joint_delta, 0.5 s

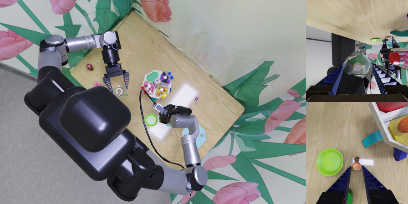R joints -32 -56 52 -104 -74 58 -148, 269 -126 14, -8 49 -87, 99 17 1, 36. L joints -29 54 -42 -79 124 90 26, 185 129 131, -51 -75 -42, 82 -57 2, 82. Camera 157 -153 1235, 9 8 -99, 68 -73 0

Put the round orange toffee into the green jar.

R497486492473495511517464 L500500500500500500500460
